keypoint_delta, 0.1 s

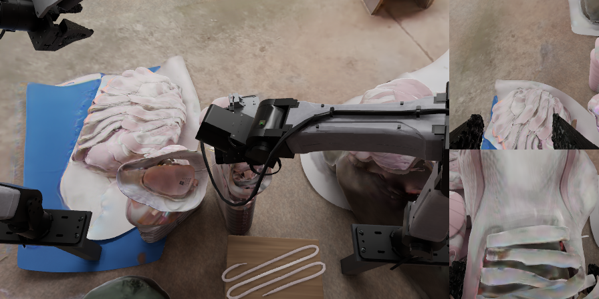R 42 634 344, -6 86 51, 99 -1 13, 87. L -267 427 491, 56 63 54, 42 35 -84, 52. Camera 1085, 0 89 46, 100 0 0

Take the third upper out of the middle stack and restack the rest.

R502485492505498502496498501 L500500500499498503503501496
